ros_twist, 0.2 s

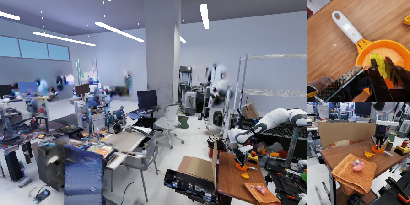R 570 -31 33, -35 17 -92, 56 82 -6, 19. Camera 747 1379 888, 46 -86 -22, -88 -47 0

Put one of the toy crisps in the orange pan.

twist: {linear: {x: 0.000, y: 0.000, z: 0.000}, angular: {x: 0.00, y: 0.00, z: 0.00}}
gripper: {position: 0.003}
